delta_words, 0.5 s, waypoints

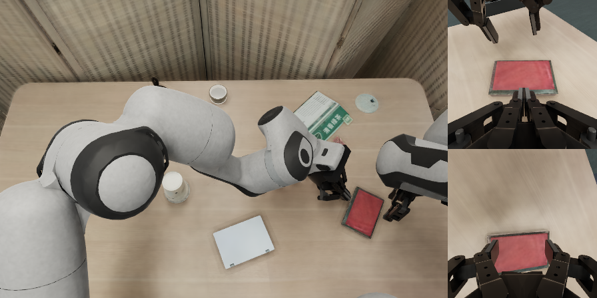R 417 794 204, -5 97 -25, -49 -24 -84, 61. L 312 821 244, 66 65 -38, -49 0 -87, 1. Camera 880, -2 91 42, 100 2 0

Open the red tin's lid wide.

R right 11 down 54 near 21 tipnear 5 tipright 9 close 61 L right 10 down 26 near 4 tipaway 0 close 1
